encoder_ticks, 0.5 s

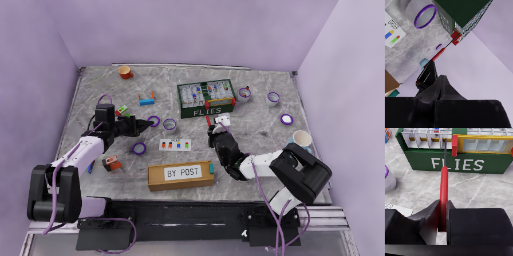R joints 44 91 26 50 31 9, 332 -90 108, 95 22 -23, 22 -97 -1, 12. L joints -4 77 38 -3 33 -98, 332 159 161, 59 -59 -55, 71 6 70, 0. Camera -164 16 965, 51 -3 -86, -1 -100 2
2552,3083,2339,2615,2400,2146,12,2000,2921,2486,2017,2421,935,0

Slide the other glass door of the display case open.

2542,3119,2374,2608,2397,2145,0,2000,2921,2486,2017,2421,935,0
